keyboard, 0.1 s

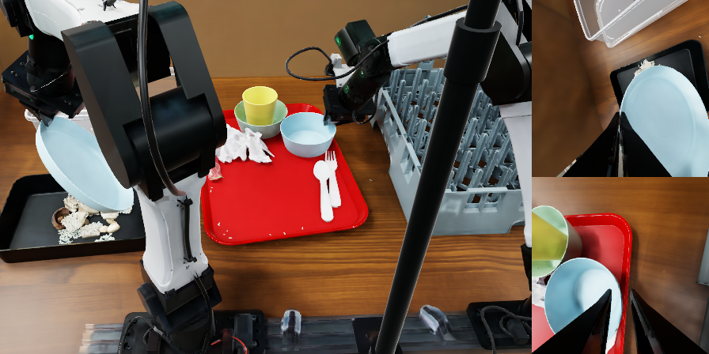R 145 569 822, -28 87 41, 95 19 25, 27. L -330 394 577, -41 87 27, 86 47 -19, 4. Camera 626, 0 67 75, 100 0 0

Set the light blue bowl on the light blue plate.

R> x1 L> d18 f12 w3 i1 l5 x4
